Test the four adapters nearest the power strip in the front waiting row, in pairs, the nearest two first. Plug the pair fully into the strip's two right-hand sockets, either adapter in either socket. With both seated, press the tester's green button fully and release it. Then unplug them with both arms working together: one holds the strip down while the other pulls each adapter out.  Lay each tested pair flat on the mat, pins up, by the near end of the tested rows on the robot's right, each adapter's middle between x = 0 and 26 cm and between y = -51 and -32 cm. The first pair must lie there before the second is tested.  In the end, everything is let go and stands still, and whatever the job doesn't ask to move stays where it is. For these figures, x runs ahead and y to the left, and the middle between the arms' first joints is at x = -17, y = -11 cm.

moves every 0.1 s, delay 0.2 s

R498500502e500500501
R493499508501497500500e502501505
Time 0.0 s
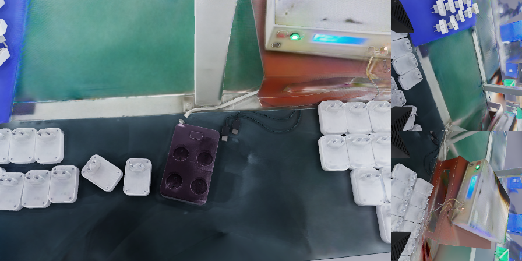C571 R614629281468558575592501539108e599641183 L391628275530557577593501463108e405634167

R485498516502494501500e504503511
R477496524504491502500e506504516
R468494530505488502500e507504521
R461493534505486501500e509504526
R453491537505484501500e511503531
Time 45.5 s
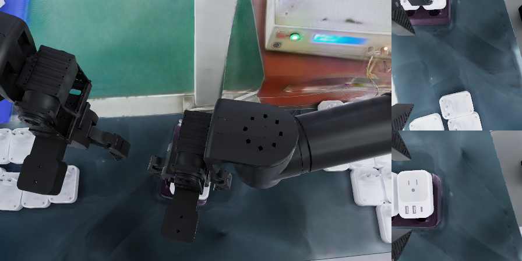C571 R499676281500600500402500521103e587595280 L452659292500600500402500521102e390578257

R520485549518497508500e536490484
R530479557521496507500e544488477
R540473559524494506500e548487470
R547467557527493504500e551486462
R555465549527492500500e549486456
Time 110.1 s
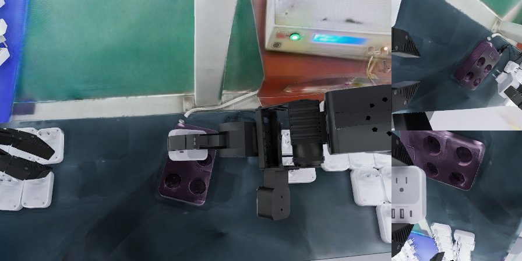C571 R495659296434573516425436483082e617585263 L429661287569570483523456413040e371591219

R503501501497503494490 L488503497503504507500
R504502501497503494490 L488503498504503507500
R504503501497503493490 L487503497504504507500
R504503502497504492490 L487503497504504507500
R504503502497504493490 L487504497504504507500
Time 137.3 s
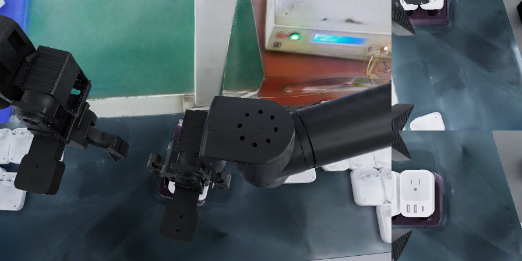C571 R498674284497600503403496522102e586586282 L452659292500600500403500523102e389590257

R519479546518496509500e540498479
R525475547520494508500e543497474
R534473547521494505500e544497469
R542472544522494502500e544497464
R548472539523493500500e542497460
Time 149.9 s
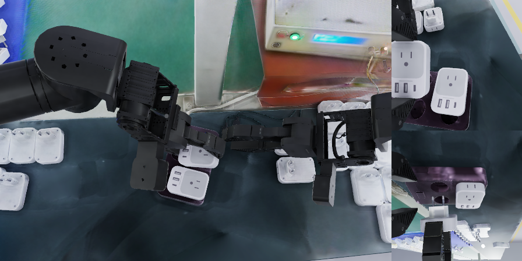C571 R519672303415550513451414510044e625592251 L506669294546589497413546516082e406591271

R510491495501498506500 L503494496498498486490
R510490495501498507500 L503494497498498486490
R510490495501498507500 L503494496498498486490
R510490496501498506500 L503494497498498486490
R510490495501498506500 L502494496497499486490
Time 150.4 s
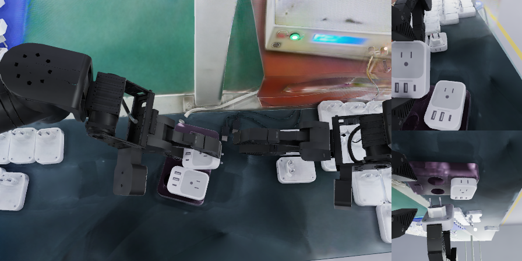C571 R523668300409540510461408507046e626592249 L508666293566575497425565513082e397595264

R509490495502498507500 L502494497497499487490
R508490494502497507500 L502494499498498487490
R506489493501497506500 L502494498498497486490
R504488493501498506500 L501495497498497486490
R500488493501498507500 L502495497498498486490
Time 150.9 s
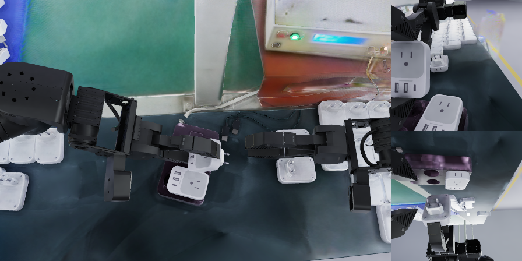C571 R527663297404528506472404504046e627593248 L510663291583556497444583509082e392600258

R498488492501498507500 L503494498498498486490
R495488492501497507500 L502494499497498487490
R493488492501497507500 L502495499497498487490
R492489493501497506500 L502495499498498487490
R492490494502498506500 L502496500498497487490
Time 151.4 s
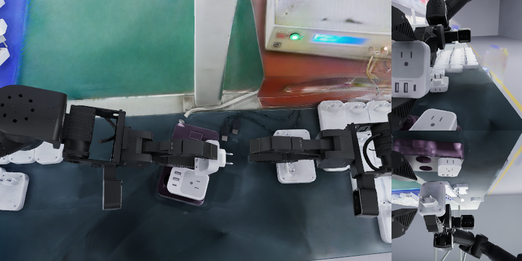C571 R527657292401515502485401502046e627593247 L512659289595530499470595504082e389605252

R494492496502498505500 L501497501499498492490
R494492496501498505500 L502496501499498492490
R493490497501498506500 L504491501498498488490
R491489498501498505500 L506492500498499489490
R490489500501498504500 L508491501499499492490
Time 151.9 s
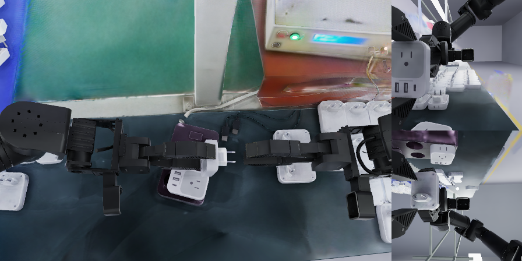C571 R524652289400505498495400501046e626595248 L513656289599510502490599502082e389610250

R493489501501499503500 L506492502499499495490
R492489501 L506492501
R491487501 L508489502
R494489501 L507490501
R495491501 L506490502
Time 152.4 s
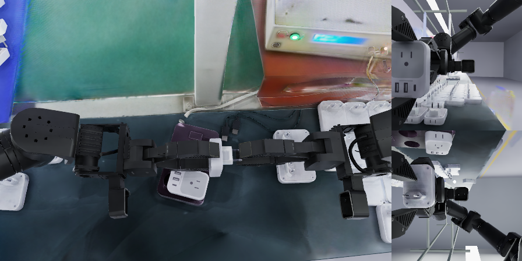C571 R520649289400501496499400501046e625595250 L516653288600500503500600499082e391613251

R494491502 L506491502
R496491502 L505492502
R499494501 L502495502
R500497501 L501497502
R500497501 L500497502
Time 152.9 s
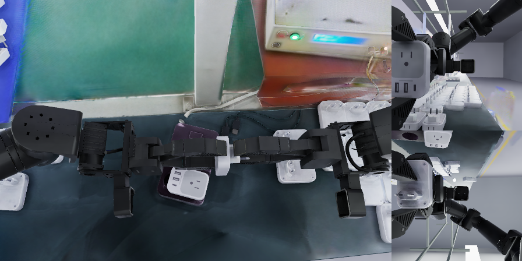C571 R518646289400500496500400500046e625594250 L519650288600500503500600499082e392612252

R500497501 L500497502
R500497501 L500497502
R500498501 L500498501
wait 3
R500499500500500500460
R500500500500500500460
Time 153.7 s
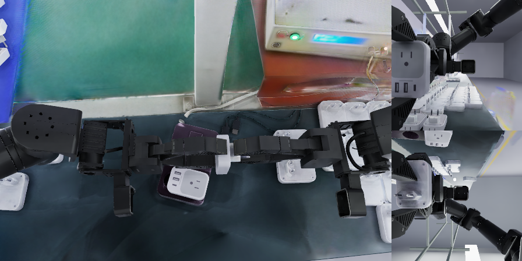C571 R518645289400500496500400500046e625594250 L519649289600500503500600500082e392612252

R500500500500500500464
R500500500500500500482
R500500500500500500487
R500500500500500500487
R500500500500500500487
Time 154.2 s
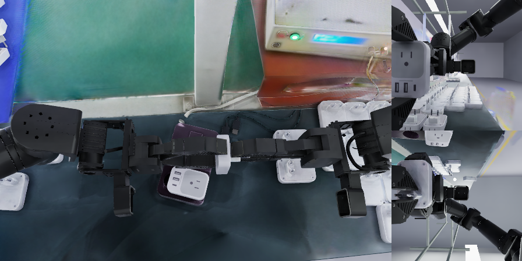C571 R518645289400500497500400500014e625594250 L519649289600500503500600500082e392612252

L500500500500500500521
L500500500500500500521
L499500500500500500519
L499500500500500500510
R506501499 L494501500
R511501499 L489501499
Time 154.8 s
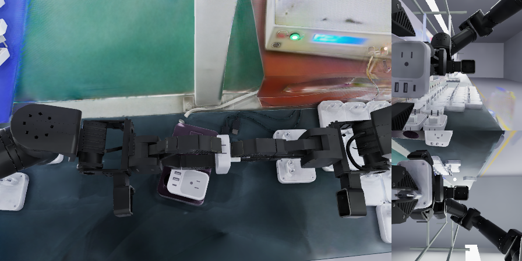C571 R518645289400500497500400500014e626594250 L519649289600500503500600500101e391612251

R514504499500500496490 L488503500501500503500
R514506498500500492490 L490504499501500504500
R513506496500500489490 L492504498501501506500
R511507494500500488490 L494505497501501508500
R510505495500500489490 L495503498501501508500
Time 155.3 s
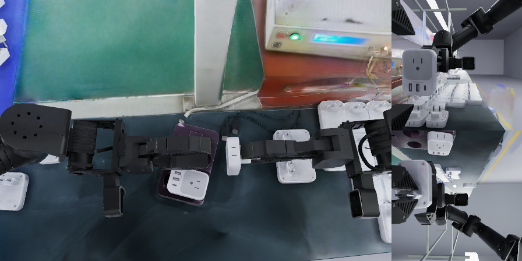C571 R523647288400508497492400500014e628592247 L514650288600504503496600501103e389610250

R511505495500500489490 L496504497501502508500
R511506495500500489490 L496505497502502509500
R510506495500500489490 L496504498502501508500
R510505495500500489490 L496504497501501508500
R510505495500500489490 L496505497501501509500
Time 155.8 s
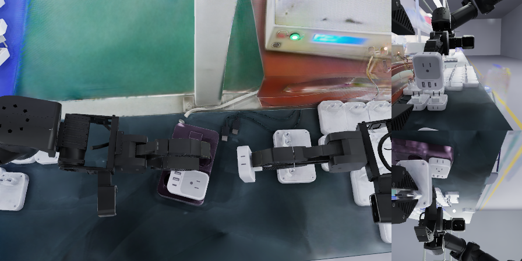C571 R529652286405530497470405499014e631588240 L512653287598519501481598503103e387606249

R510505495500500489490 L496504497501501508500
R510505494500500489490 L496504497501501508500
R510505495500500488490 L496505497501502508500
R510505495500500489490 L497504498501502508500
R510505495500500489490 L497505498501501508500
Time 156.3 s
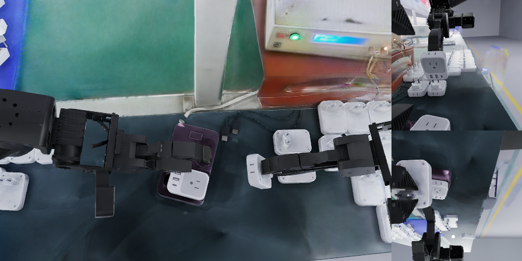C571 R535656283414551497449414499014e633586235 L510655286594534499466594504103e386603249

R510506494500500488490 L497504497502501508500
R509505494500500489490 L496504497502501508500
R509505495500500489490 L496504498501501508500
R510506495500500489490 L496505498501501509500
R509505495501500489490 L497505498501501508500
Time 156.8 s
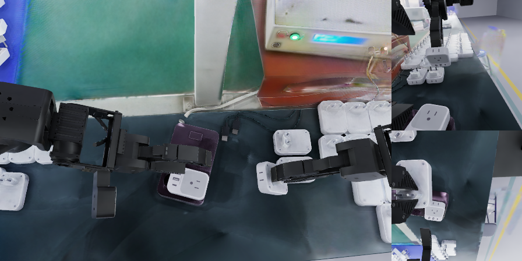C571 R541661281427568497432427499014e635584231 L508657285588548498453588507103e386600251

R510506495500500489490 L497504497501502508500
R509506495500500489490 L496505498501502508500
R509506496500500489490 L497504498502501508500
R509506495500500489490 L497505497501501508500
R510507495500500488490 L498504496501502508500
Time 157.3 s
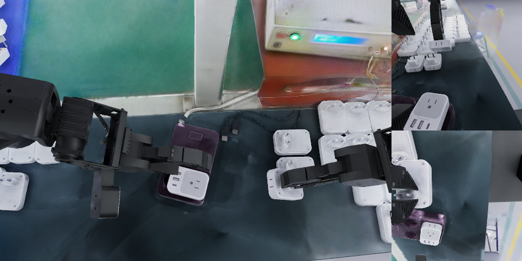C571 R547665278444583498417444499014e635584229 L505660284580561497440579509103e387598253

R509507494500500489490 L497505498501501508500
R507508495500500489490 L497505498501501508500
R507510495500500488490 L497506498501501509500
R506510494500499489490 L497505498502502508500
R505511494499499489490 L497505498502502508500
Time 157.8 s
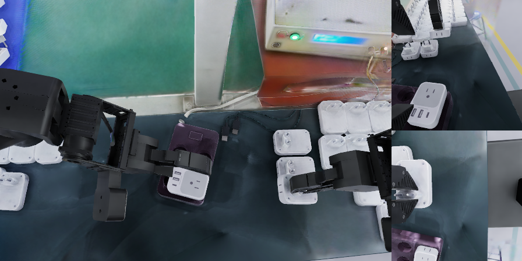C571 R553669277463593499407463500014e635584230 L503662283569572496429569511103e389596256

R505512494499500489490 L497505498501501508500
R503513494499499489490 L498505498501501508500
R503514495499499488490 L497506498501501508500
R501514497499499489490 L498506498501501508500
R499515497499499491490 L498506498501501509500
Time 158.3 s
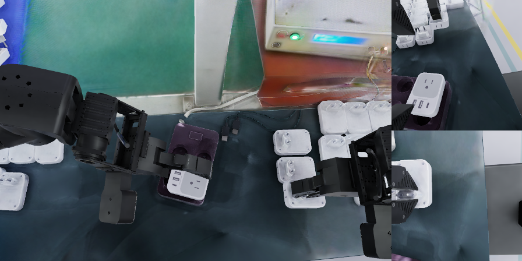C571 R556674275482598499402482500014e634584234 L502665282559581497420559514103e392594259

R499516497500499492490 L498506498501502509500
R500515497500499492490 L498506498501502508500
R500515497499500495490 L497507500501501509500
R499515498 L497508500502501510500
R500512498 L499506500502501508500
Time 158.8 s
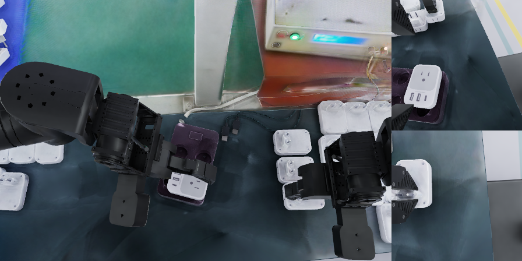C571 R557682275499600500400499499014e630586244 L500668281544590496412544517103e398593265

R501509498 L499507499501501510500
R501508499 L497509499502502515500
R501504500500499500533 L498509500502503516500
R500499500500499500533 L499508500502502516500
R500492500500500500529 L499506502502501512500
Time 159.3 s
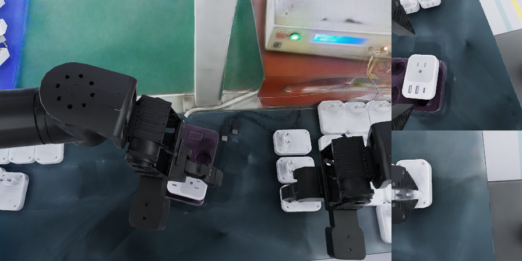C571 R556687274500600499400500500014e629587245 L499671281527596498406526520103e405591270

R500487500500500500513 L500504501501501506500
R500486501 L499504502501500504500
R500488501 L499504501501500504500
R500489500 L499503500500500504500
R500490500 L499503500500500503500
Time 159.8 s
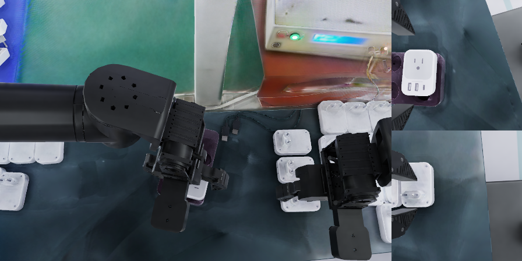C571 R556683274500600499400500499046e630586245 L499674281509600499403509523103e416590276

R500491500 L499503501501500503500
R500492500 L499503501501500503500
R500492500 L500502501
R501493500 L499502501500500502500
R501494500 L499502501500500503500
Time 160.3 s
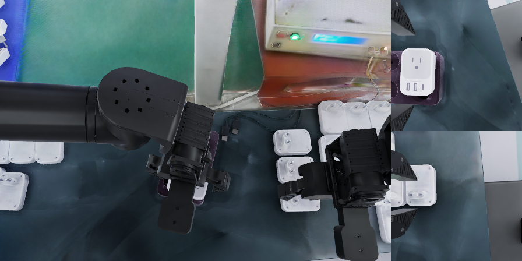C571 R556678274500600499400500499046e630585243 L499675280504600499403504524103e419590277

R500494500 L499502501
R500495500 L500502501501500502500
R500496500
R500497499
R500496499
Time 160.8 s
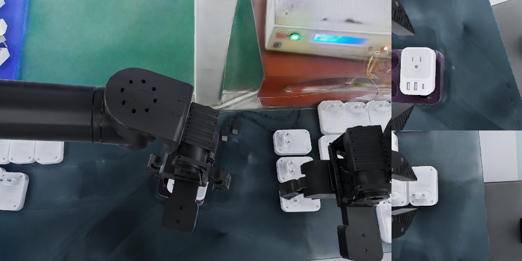C571 R556675274500600499400500499046e631584243 L499676281501600500403501524103e421590278

R500496500 L499501500
R500497500
R501497500
R501497499 L500501500
R500497500
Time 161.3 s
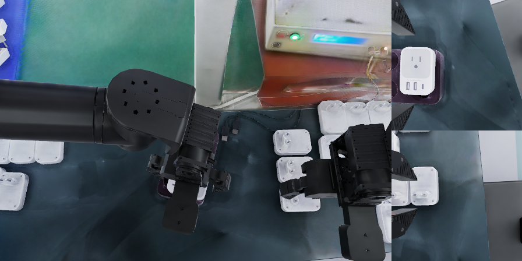C571 R556674274500600499400500499046e631584242 L499676281500600500403500524103e421590278

R500497500
R500497500 L500501500
R500498499
R500498499
R500497500 L500501499
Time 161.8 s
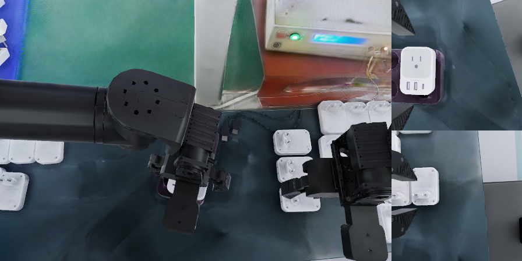C571 R556672274500600499400500499046e631583242 L499676281500600500403500524103e421590278

R500497500 L500502499
R501497500
hold
hold
hold
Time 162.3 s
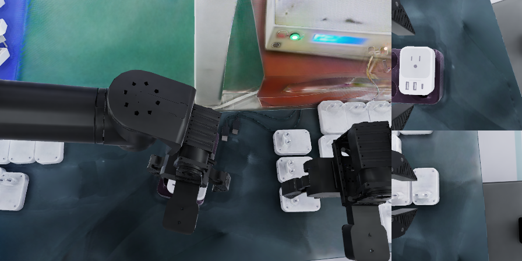C571 R556671274500600499400500499046e631583242 L499676281500600500403500524103e421590278

hold
R498501500e500500501
R492503503500501503500e499501502
R484507507500502507500e498502504
R479510513500504510500e497502506
R474511517500505513500e496503508
R471511520501505515500e496504509
R469511522501506516500e495505510
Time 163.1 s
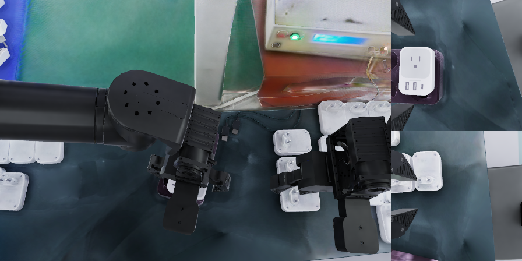C571 R548673278487599499401487503046e630584244 L499676281500600500403500524103e421590278

R467511524501506517500e494506511
R467509527502506517500e493507512
R469507528503506517500e493507512
R471504529504505518500e493507511
R474503527503505517500e493508510
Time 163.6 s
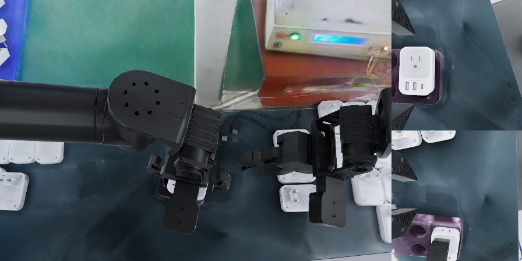C571 R530676290456590505411455512046e627587249 L499676281500600500403500524103e421590278

R478502526503505515500e493508510
R481500524504504514500e494507509
R485499520503503512500e494507507
R490500515502503509500e495506506
R492499512502502507500e497504504
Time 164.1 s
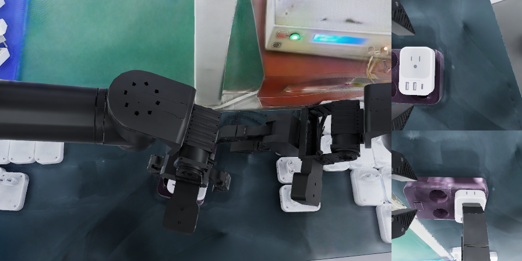C571 R517675303433573514429431515046e624590253 L499676281500600500403500524103e421590278

R496501507502501504500e498503503
R499502502e499501501
R500502500
hold
hold
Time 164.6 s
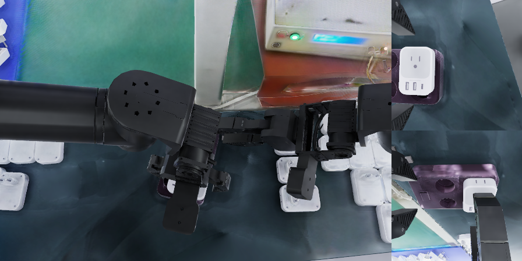C571 R513674308425564518438423515046e623591254 L499676281500600500403500524103e421590278

hold
R497506500500500500460 L499504500
R494511501500500500460 L499509500
R494515500499501500463 L498511500499501500500
R494515500499501500482 L498511500
R496510499 L499507501
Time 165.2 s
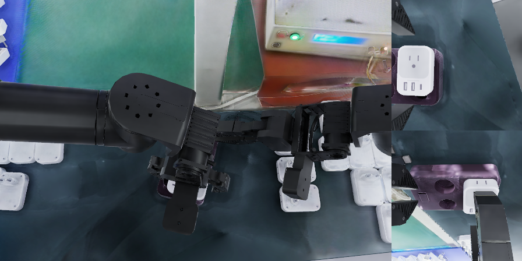C571 R512677308425564518438423515011e622592256 L498679281500600500403500525103e421591278

R498508499 L499506500
R499508500 L499507500
R500508500 L499510499
R500508499 L500510499
R501506499 L500507500500500501460
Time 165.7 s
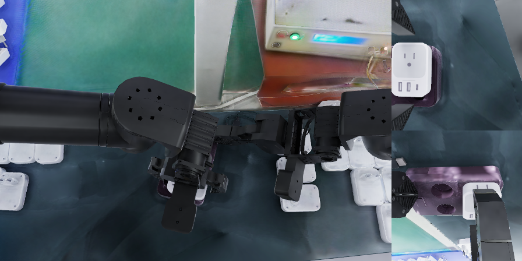C571 R510681308425564518438423516000e620594258 L498682281500600500403500525103e422593278

R501505499 L499504500500500500460
R501504499 L499501501500500500460
R501504499 L499500500500500500460
R501504499 L499500500500500500460
R501504498 L500500500500500500460
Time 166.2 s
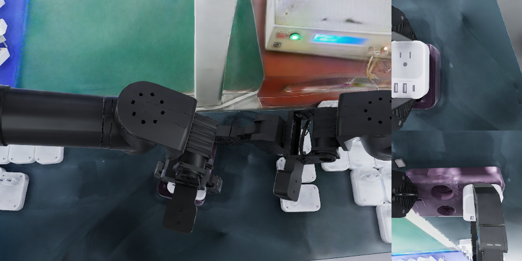C571 R510682308425564519438423516000e619595258 L498685281500600500403500525082e422594278

R502504498 L500497500
R502504498 L499495500
R501504498 L500489500
R501504498 L500484500
R502504498 L502482500
R502504499 L501488502
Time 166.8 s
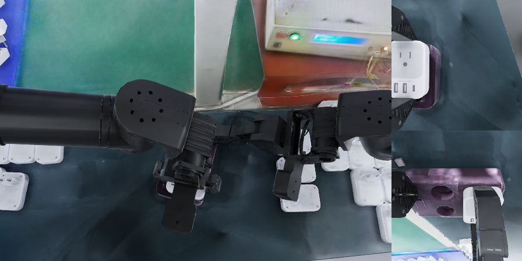C571 R510682308425563519439423516000e619595258 L498683280500600500403500525082e422593278

R502503499 L501488502
R503503499 L500485501
R503502499 L501483502
R505497498 L502485502500500497490
R508492497 L503487503500500494490
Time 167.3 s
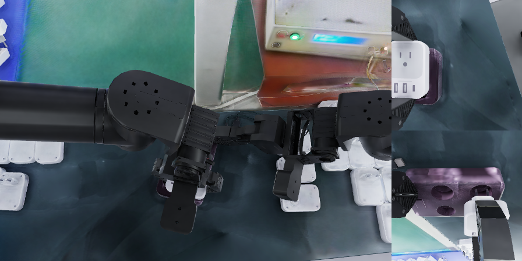C571 R510682308425563519438423516000e619595258 L498677280500600499403500525082e420590278

R508488496 L504490504499499490490
R506485497501500502500 L505492504499498487490
R507485496501498505500 L504493503498498486490
R508485496502497507500 L505493501498498486490
R510488498502498507540 L505493503498498486490
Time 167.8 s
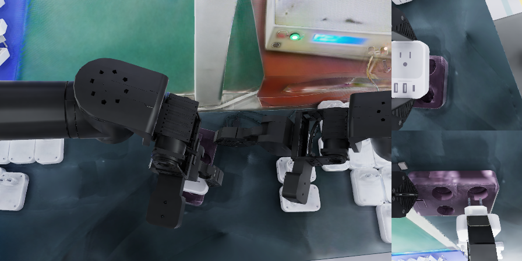C571 R513680307426564518438423516000e622593255 L500672282513599499404513523082e414589275

R510488497501498507540 L505494502498498486490
R510489496501498507540 L505494503498498486490
R510490496501498507521 L505494502498498486490
R510490495501498507509 L504494503498498486490
R510490495501498507500 L504494503498498486490
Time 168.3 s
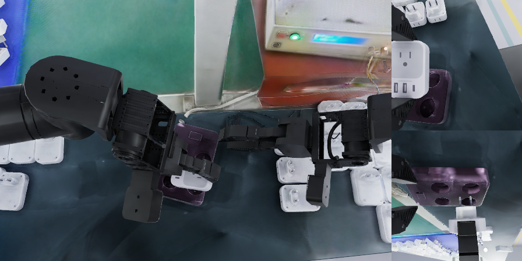C571 R517673303416553515449415511040e625592251 L503669283541591496411541519082e401592268

R510490495501498507500 L504494504498497486490
R510490496501498507500 L504494504498497486490
R511489496501498506500 L504494504498498486490
R510489495501498506500 L504494504498498486490
R510489495501498507500 L503494504498498487490
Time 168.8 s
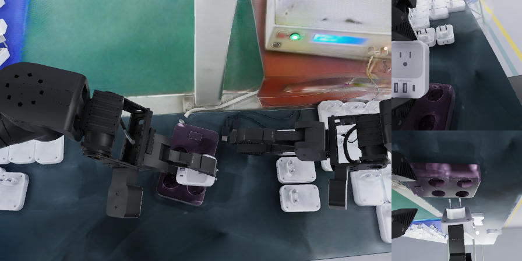C571 R522669300410541511459409508045e626592249 L505666284564577496424564514082e394596260

R510489495501498507500 L503494503498498487490
R509489495501498507500 L504494504498497486490
R508488495501498507500 L504495504497497486490
R505488494501498507500 L503495503497498486490
R503487493502498507500 L503495504498498487490
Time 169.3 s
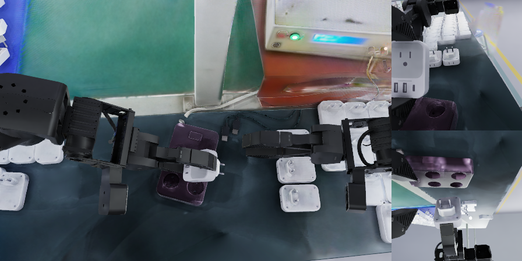C571 R526663297405530507471405505045e627592247 L508663286582558497443581510082e389600255

R500487492501497507500 L503495504498497487490
R498487492501497507500 L504494504498497486490
R495488493501497507500 L503495504498498486490
R493488493501498507500 L503495504498498487490
R492488494501498507500 L504495503498498487490
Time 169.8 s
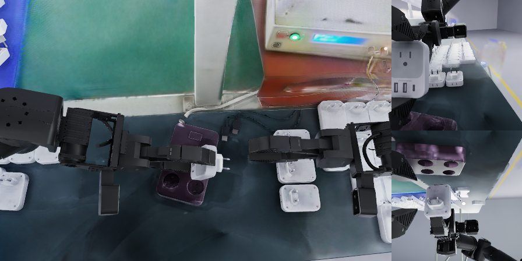C571 R527658293402518503482402503045e627593247 L510660287594535498465594505082e388605251

R492488493501497507500 L504494503498498487490
R494492496501498505500 L503497503498498492490
R494492498501498505500 L504496503498498492490
R493489498501498506500 L506491503498498487490
R491487500501498505500 L507491502499498489490
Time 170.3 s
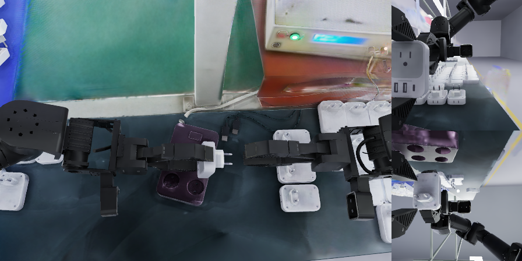C571 R524654290400507499493400501045e626594248 L512657288599514501486599502082e389609250

R491487500501498504500 L508491502499498493490
R493489500501499503500 L507491501500499495490
R492488501 L508490500
R491486502 L509489500
R494488502 L507490501
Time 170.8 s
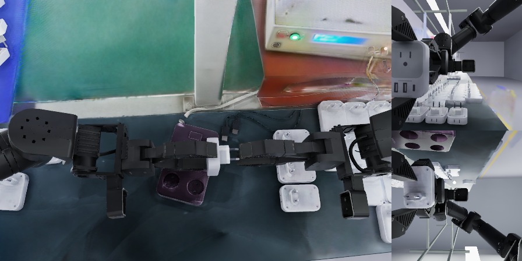C571 R520650289400501496499400501045e625595250 L515654289600500503500600500082e390613250

R495490501 L506490502
R495490501 L506490502
R496491502 L505491501
R499494502 L502495501
R500496501 L501497502
